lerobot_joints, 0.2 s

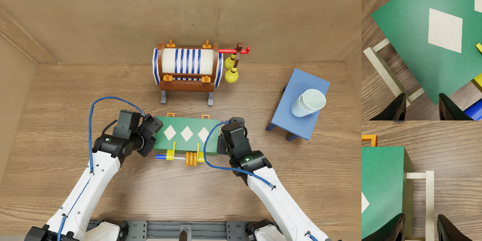R joints 20 81 51 -30 10 22, 335 -159 124, 51 -1 -86, -7 -100 -4, 29. L joints -13 87 64 -45 10 24, 328 136 139, 29 -26 -92, -63 -77 2, 30. Camera 148 -5 869, 33 3 -94, 0 -100 -3
{"right_j1.pos": 19.7, "right_j2.pos": 81.5, "right_j3.pos": 51.0, "right_j4.pos": -30.3, "right_j5.pos": 10.5, "right_j6.pos": 22.1, "right_grip.pos": 32, "left_j1.pos": -13.0, "left_j2.pos": 86.9, "left_j3.pos": 64.3, "left_j4.pos": -44.9, "left_j5.pos": 10.4, "left_j6.pos": 23.5, "left_grip.pos": 32}

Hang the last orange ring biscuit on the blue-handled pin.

{"right_j1.pos": 18.7, "right_j2.pos": 83.1, "right_j3.pos": 51.3, "right_j4.pos": -30.3, "right_j5.pos": 11.1, "right_j6.pos": 20.1, "right_grip.pos": 30, "left_j1.pos": -13.5, "left_j2.pos": 84.0, "left_j3.pos": 60.4, "left_j4.pos": -40.6, "left_j5.pos": 4.3, "left_j6.pos": 9.7, "left_grip.pos": 33}
